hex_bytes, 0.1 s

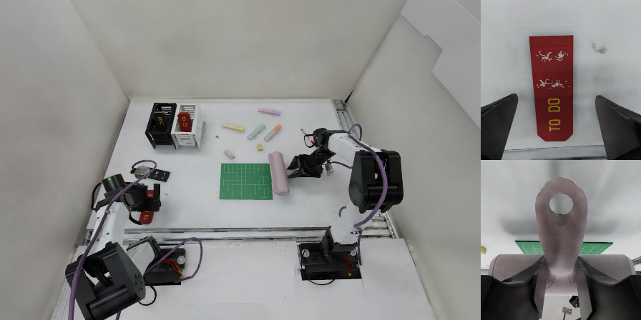R 216 796 425, -34 94 -3, 6 -1 -100, 29. L -359 816 303, 4 84 54, 100 -1 -5, 88. Camera 852, 0 85 52, 100 0 0

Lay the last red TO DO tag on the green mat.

800800800800800800FFF7F77FD8108077F680500F
